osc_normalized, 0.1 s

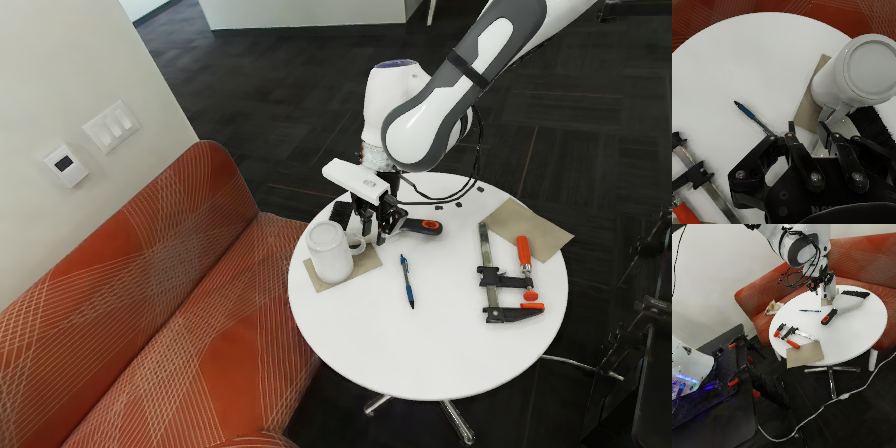R 678 115 98, 7 31 -95, 97 -24 -1, 38. Camera 364 535 703, 49 -50 -72, -83 -53 -19

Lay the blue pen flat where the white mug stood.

[-0.036, 0.011, -0.004, -0.039, -0.003, 0.098, 0.14]
